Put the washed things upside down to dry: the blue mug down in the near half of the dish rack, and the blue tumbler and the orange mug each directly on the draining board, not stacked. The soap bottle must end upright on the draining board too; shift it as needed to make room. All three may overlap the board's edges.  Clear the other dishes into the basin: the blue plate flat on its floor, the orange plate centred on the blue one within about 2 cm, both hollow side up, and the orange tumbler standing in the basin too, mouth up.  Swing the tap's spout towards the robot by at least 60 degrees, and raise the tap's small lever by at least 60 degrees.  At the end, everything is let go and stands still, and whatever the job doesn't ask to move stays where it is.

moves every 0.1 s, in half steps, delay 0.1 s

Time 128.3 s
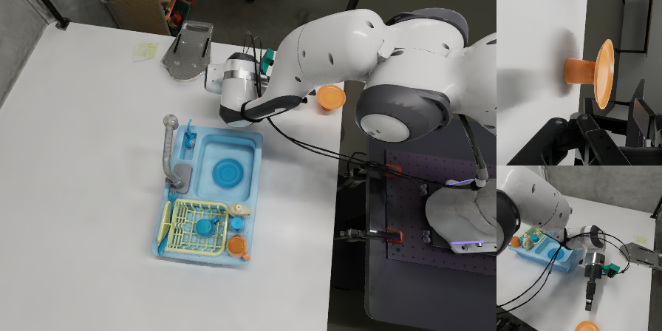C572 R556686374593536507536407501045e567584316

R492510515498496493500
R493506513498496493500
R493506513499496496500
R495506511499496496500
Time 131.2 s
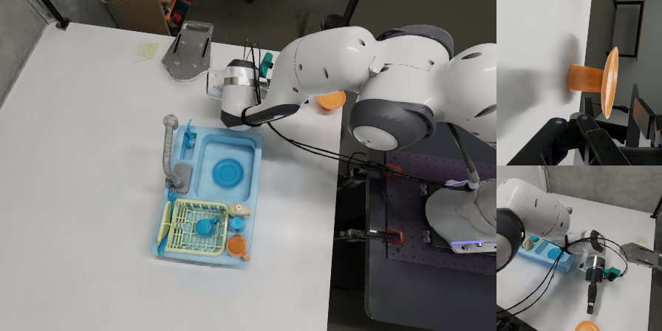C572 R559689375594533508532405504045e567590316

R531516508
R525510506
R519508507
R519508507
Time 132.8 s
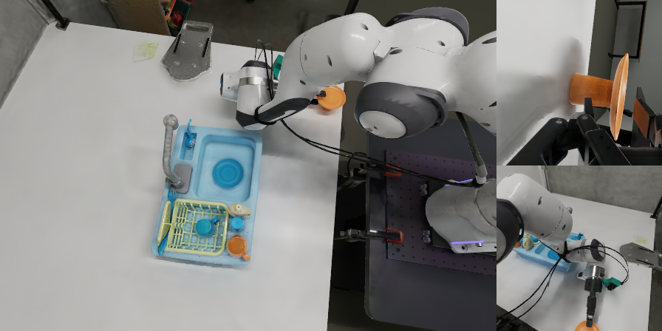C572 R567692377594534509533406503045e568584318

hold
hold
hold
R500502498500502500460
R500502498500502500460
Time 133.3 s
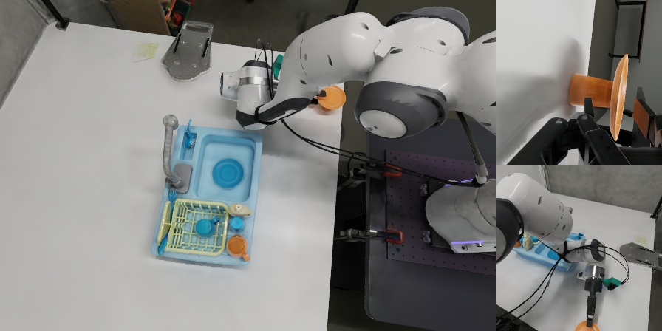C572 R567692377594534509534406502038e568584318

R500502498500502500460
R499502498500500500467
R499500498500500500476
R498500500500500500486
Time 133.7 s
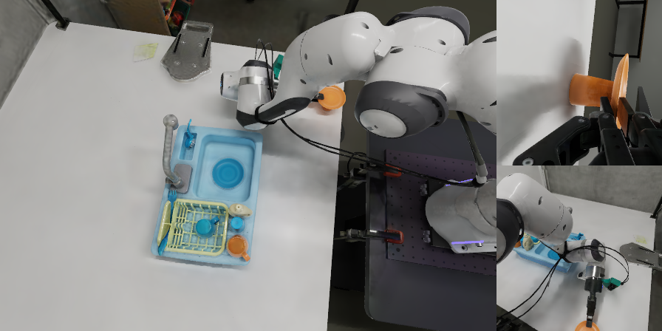C572 R567693376594534509534406502004e568584318

hold
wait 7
R500480500
R500460500
R483428487502506507497
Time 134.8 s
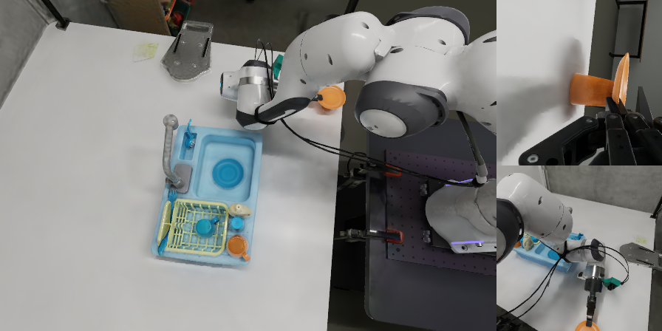C572 R566692377594534509534406502003e568582318

R470402472505510512497
R445384447509520521497
R427378422512528528497
R415384404515536533497
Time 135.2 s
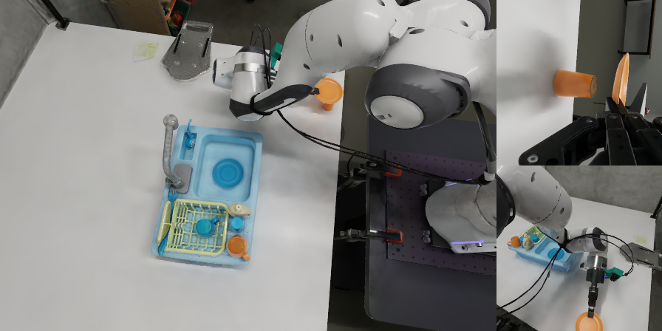C572 R558679374590543506543410495003e569572317

R410394397515540533497
R419420403512538528497
R427442412511536523497
R438462420508534518497
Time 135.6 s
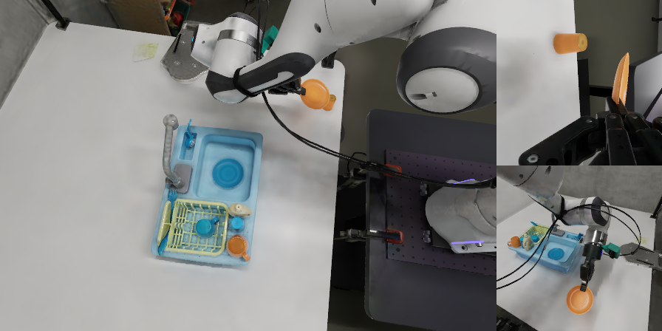C572 R541664362580559493557421478003e571558314

R439476423506536516497
R435482424506536516497
R433486430506534516497
R424488433504536517497
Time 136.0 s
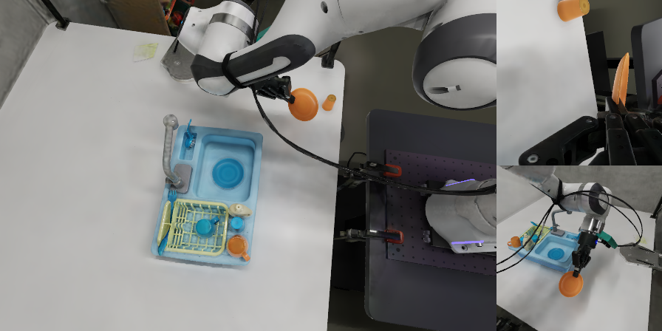C572 R533661353574565484558426466003e572555313

R418492434504536517497
R419498438504536517497
R416502440504536517497
R413508437502538517497
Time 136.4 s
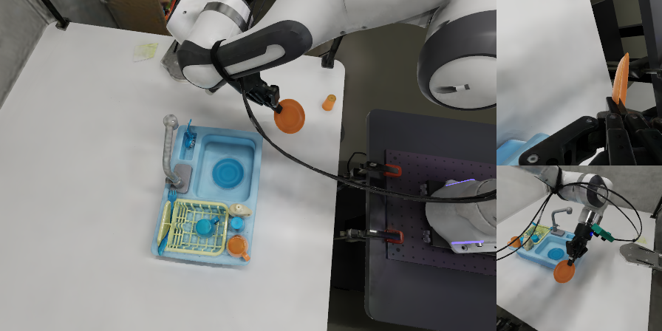C572 R522660343564572473557432453003e571554312

R414508439502538517497
R412514441500538515497
R410518440499540514497
R411522443499538514497
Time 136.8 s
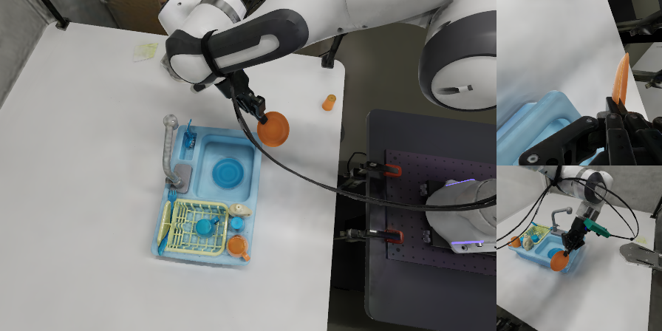C572 R512659336554576464552436444003e571555312

R409532442497538512497
R409540442495540511497
R409544442493540511497
R409550444492540508497
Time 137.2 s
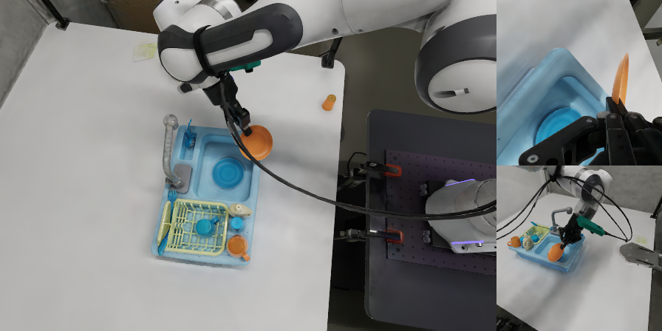C572 R500663326541578453543438434003e570557312

R409552444492538508497
R412552449492536508497
R428562459492530506497
R443564471493524504497
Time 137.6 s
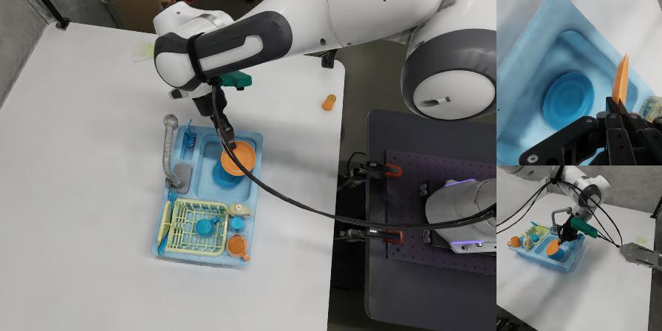C572 R491668319532578446535438430003e569562312

R455564481493518504497
R462554486495514503497
R469548490495510503497
R475542494497506503497
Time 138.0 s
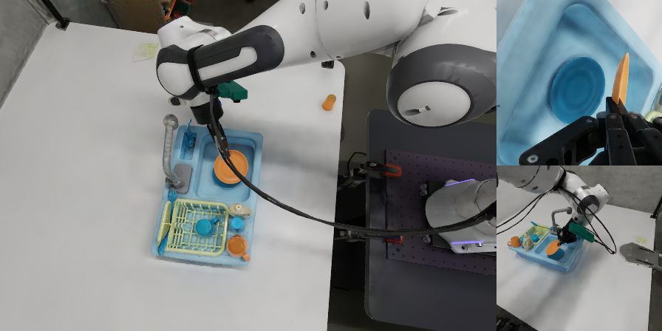C572 R488674317528577443531437429003e567567313

R479538495497506503497
R480536497497504503497
R483536496
R483536496
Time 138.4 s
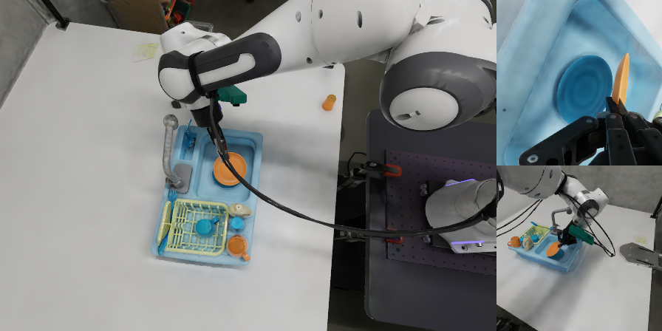C572 R487678317528577443530437429003e567570313

R483536496
R483532496
R484526496
R484520496
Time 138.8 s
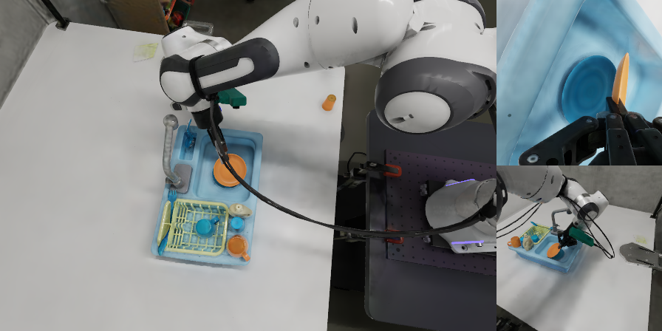C572 R487680317528577443530436429003e566572313

R484518496
R484516496
R484516496
R488516497
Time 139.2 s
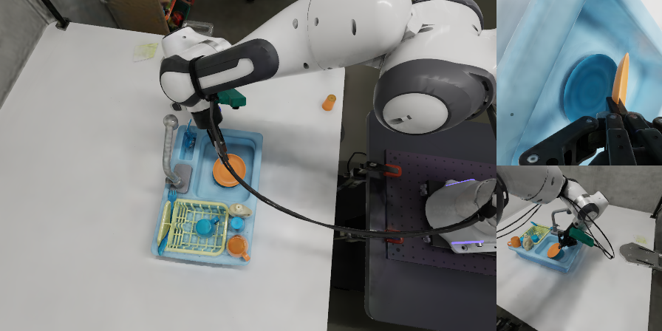C572 R486681317527577442530436429003e566573313

R490514498
R494508499
hold
hold
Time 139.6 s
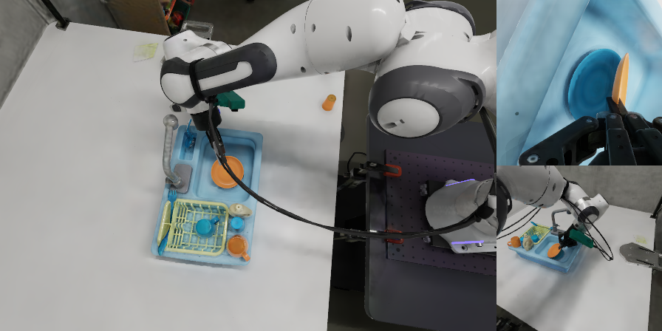C572 R484683316525577441530436429003e566575313

R501496502
R505498503
R508498502
R508498502
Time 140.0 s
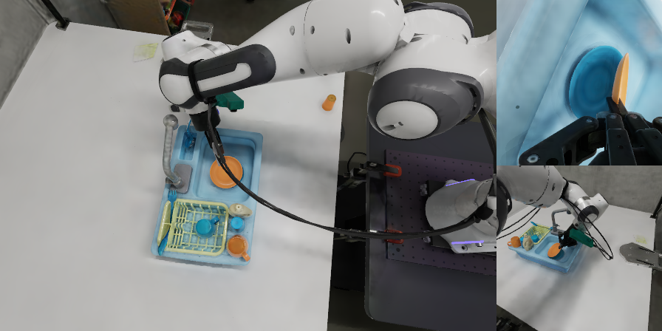C572 R484683317525577442530436429003e566576313

R506498500
R506498500
R505496497
R505496497
R505496497500500500515
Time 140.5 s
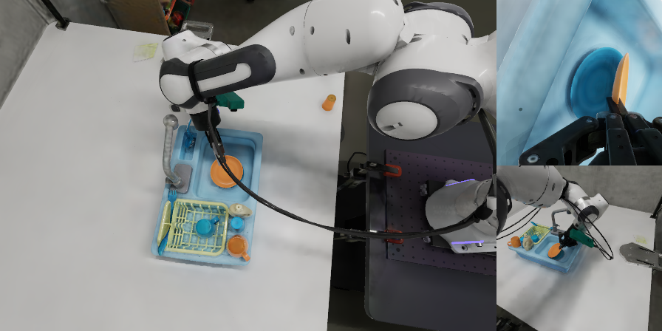C572 R484683317526577442530436429003e566576313

R505496497500500500515
R504496499500500500514
R504496499
hold
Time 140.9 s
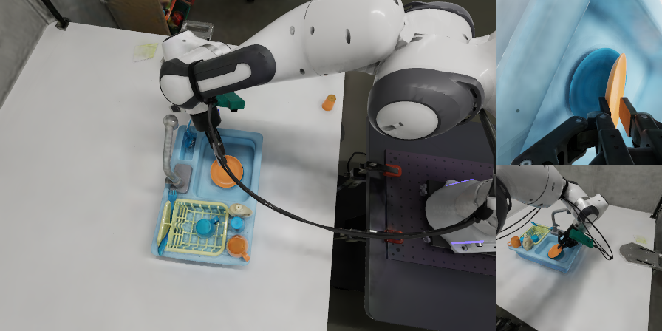C572 R485682316526577442530436429018e566575312

hold
hold
hold
hold
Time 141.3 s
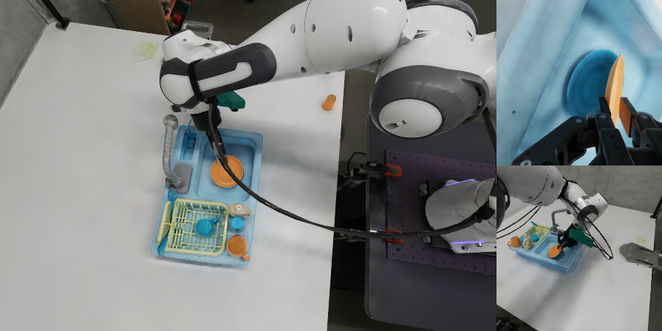C572 R485682316526577442530436429018e566574312

hold
hold
R497494505500500500510
R493488511500500500510
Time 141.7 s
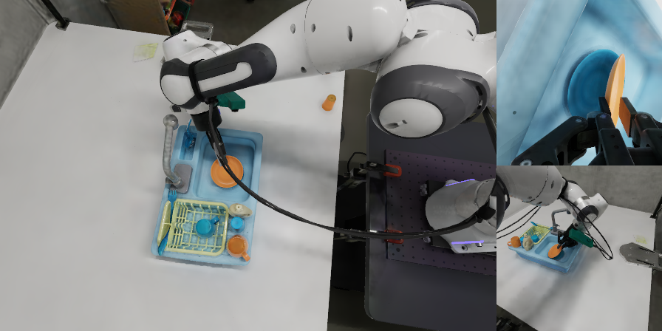C572 R485682316526577442530437429024e566573312

R492470516500500500508
R488454522
R492430525
R496410524
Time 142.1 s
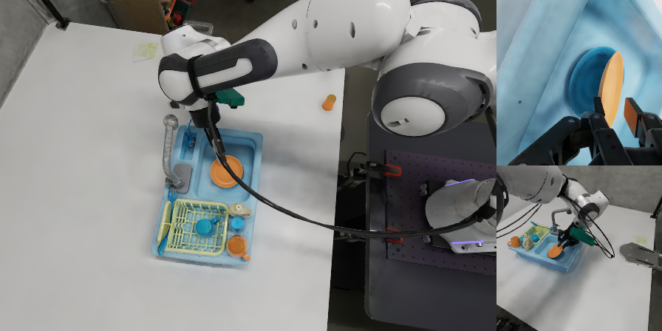C572 R483676319524578443531438428028e566571313

R524418535503502486540
R548432545508504477540
R564452549511504472540
R578474553515504467540
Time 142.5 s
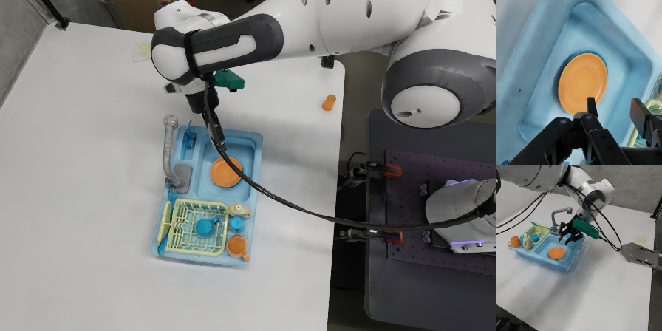C572 R487667324527578444528438427049e568567313

R587488555518504463531
R593496556520506462522
R574496543517504467513
R574496543518504468500
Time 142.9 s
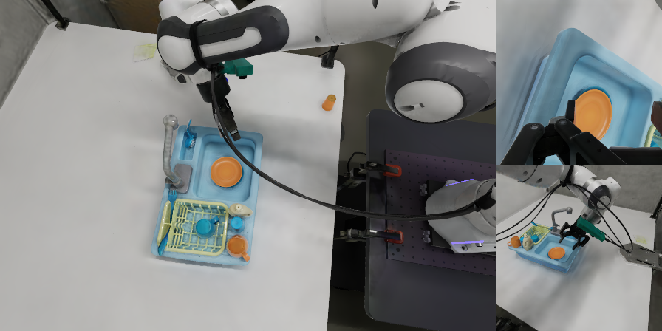C572 R499667333538577449517440422080e569565314

R577494546519504466500
R588494553521504464500
R570494540518504469500
R572494541520504468500
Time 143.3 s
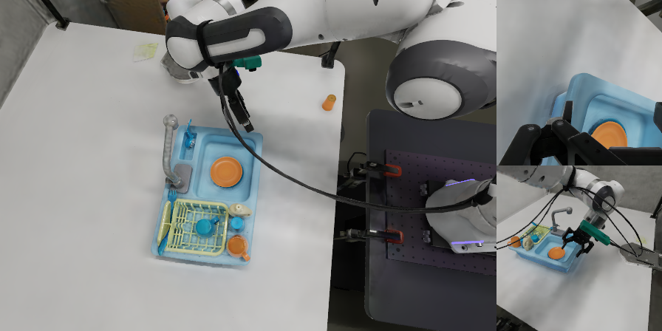C572 R509667341546576453509444418080e569564315

R576494544523504467500
R584496550526504463500
R568494540520502470500
R568496540522502469500
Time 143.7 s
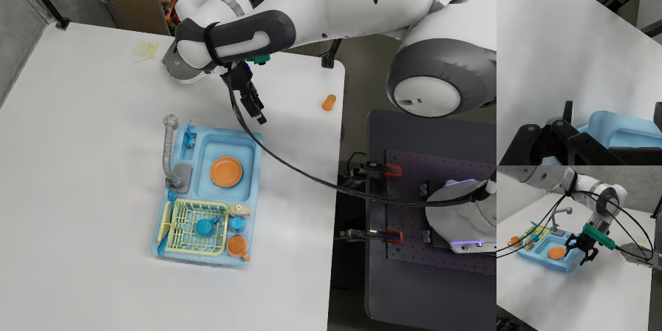C572 R518668347553574458501450414080e570564316

R572496543523502467500
R580498549525502465500
R564498539522502470500
R564504539524502471500
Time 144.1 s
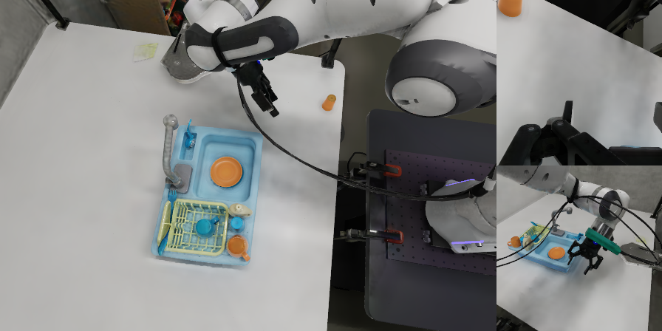C572 R529669355562570464494458409080e570563316

R568508542524502469500
R575514548527502466500
R560512540524500471500
R560524542524500471500
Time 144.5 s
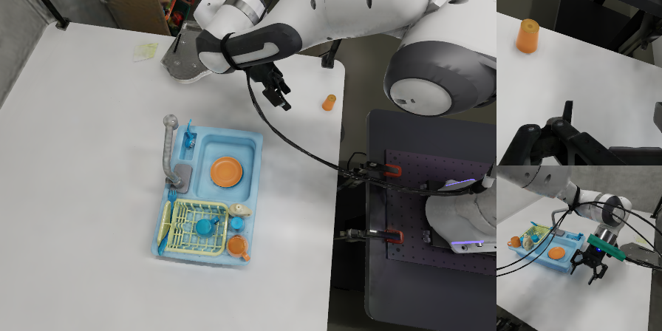C572 R539670361568566468489466407080e570564316

R559532544526500469500
R564542549529500468500
R549540541525498473500
R547548541525498473500
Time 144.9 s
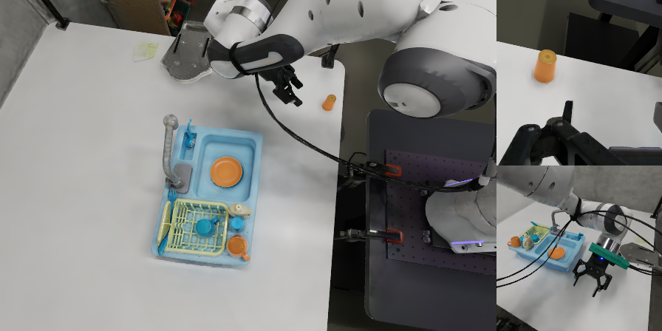C572 R550674368576559473484476404080e570567317

R545556544527498476500
R546564549527496474500
R536558544524496477500
R529556542524496479500
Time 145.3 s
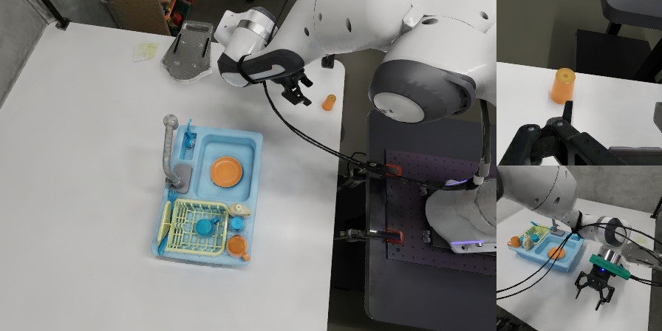C572 R558680372580554476482484403080e569572318

R519552540523496483500
R511546538522496485500
R508542535520494486500
R502536532517494488500
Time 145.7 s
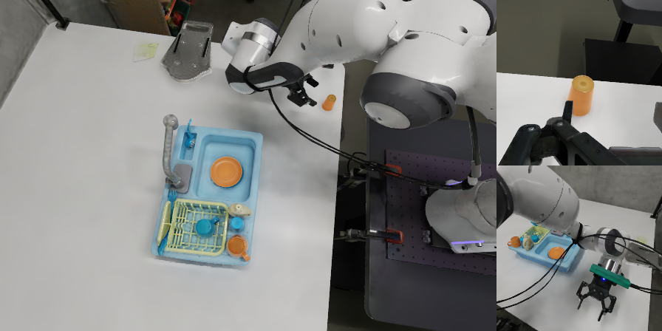C572 R563685375584551479481490402080e569578319

R501534529517494490500
R498530526517496490500
R498528524515496491500
R499528522515496491500
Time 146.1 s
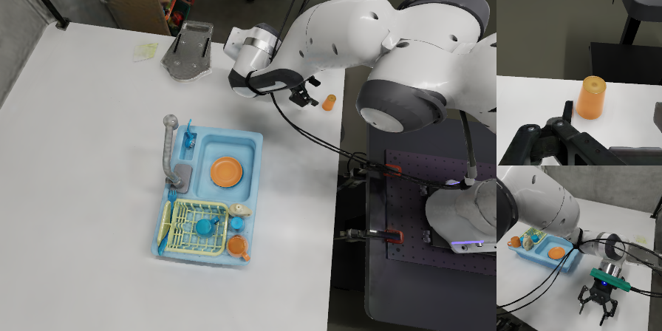C572 R565687377585549481481494402080e569581319

R499528522515496491500
R495526519515496491500
R492524516512496493500
R490520514512496495500
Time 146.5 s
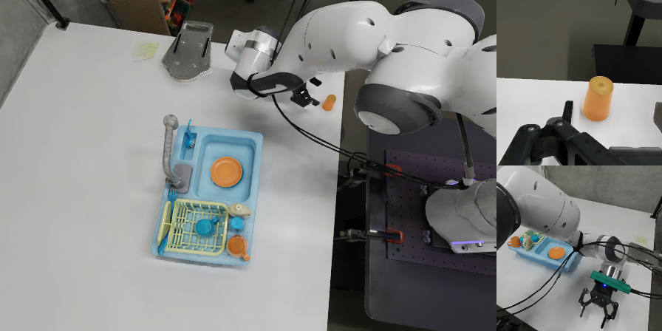C572 R566689379586548482481496402080e569583319

R488516514510496494500
R488514514510496494500
R488514514509496496500
R487512509509498496500
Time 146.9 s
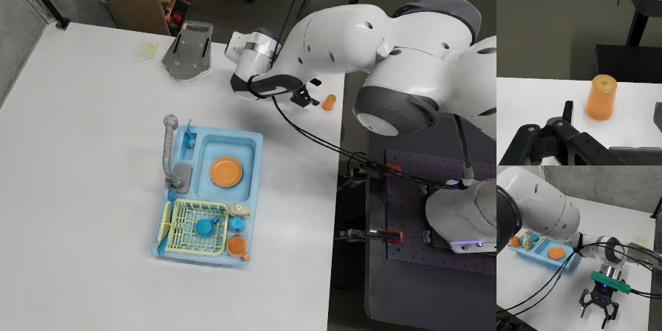C572 R567690380587547484482498402080e569585319

R486506505507500498500
R483498502
R485492500
R490492499
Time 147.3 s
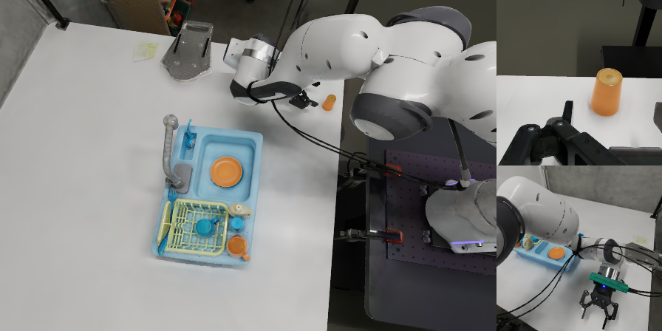C572 R565691380588546486483502401080e569588319

R498494500
hold
R505500497
R503500497
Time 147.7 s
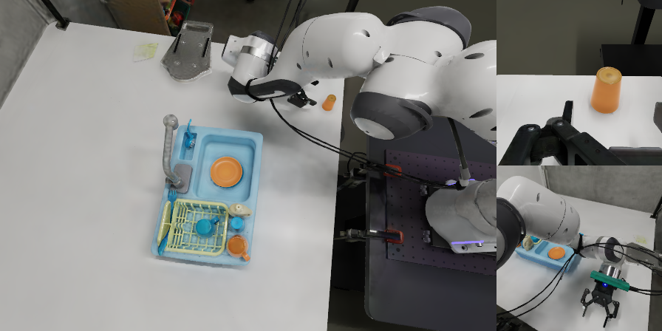C572 R565691381587547485482501402080e570588320

R501498496
R501498496
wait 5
R518506494
R533516492
R546524491
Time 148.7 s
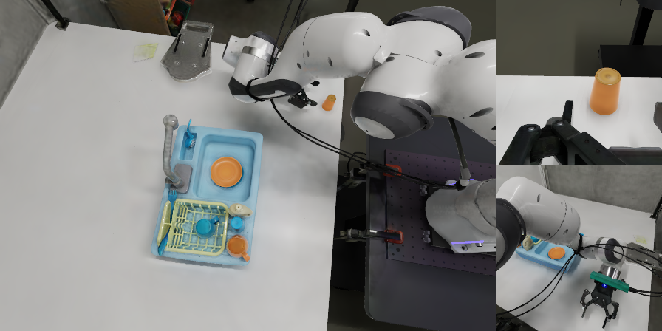C572 R567693379588545484482500402080e570588320

R547526493
R543522494
R532514498
R525510498501498504500
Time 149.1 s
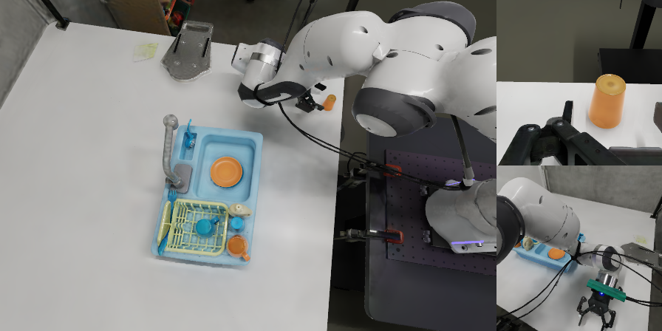C572 R573696378588544484482500402080e570586320

R518508501502498507500
R516508502502498507500
R516508502503498505500
R516508502
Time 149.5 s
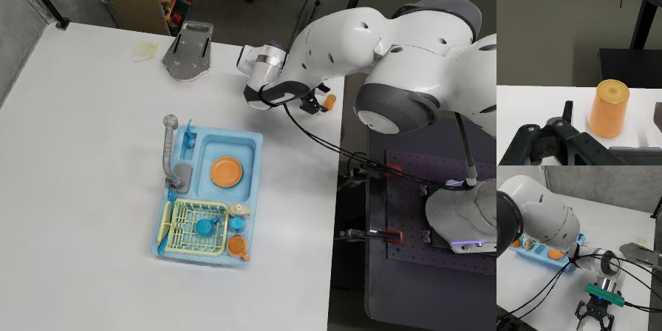C572 R576697377588545484482499402080e570584320

R516510504
R511508505503498505500
R507504506503498505500
R502502509505498505500
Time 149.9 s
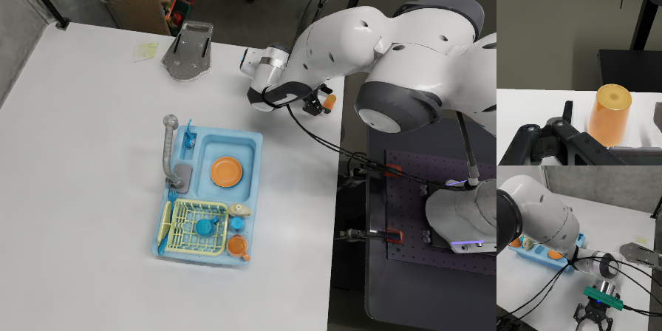C572 R579698377588544484482499402080e570583320

R498500510505498505500
R498500510505498505500
R496500509503498505500
R498500508
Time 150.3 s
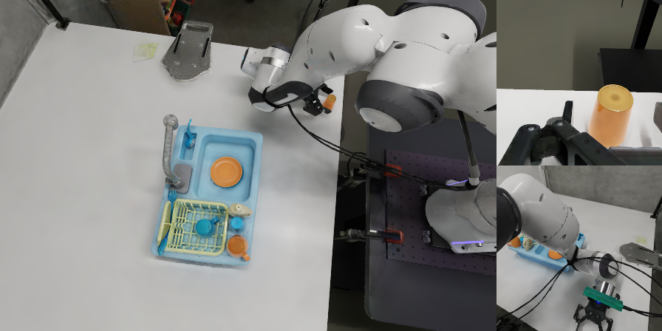C572 R578698377587546485483500402080e570582320

R499500504
hold
hold
hold
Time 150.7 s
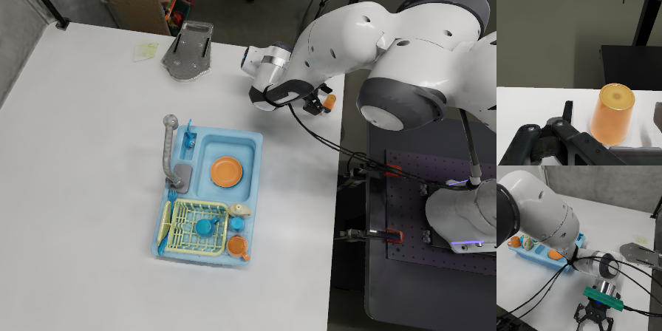C572 R578698377587547485483500401080e570581320

hold
hold
R501500502500500500460
R501500502500500500460
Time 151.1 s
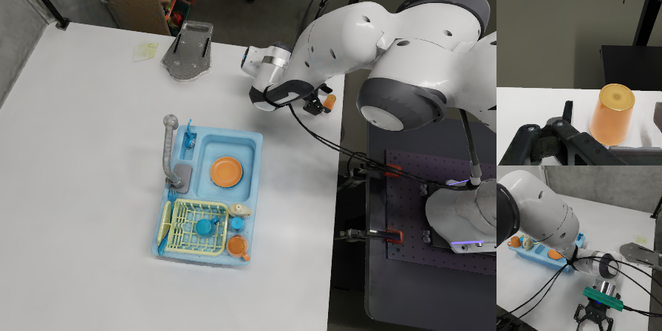C572 R578698378587547485483500401072e570581320

R500500502500500500460
R500502500500500500460
R500502500500500500460
R500502500500500500460
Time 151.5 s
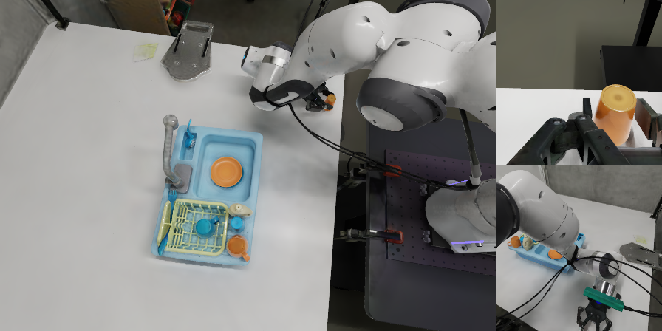C572 R578698378587547485483500401037e570581320

R500502500500500500462
R500502500500500500464
R500502500500500500464
R500502500500500500464
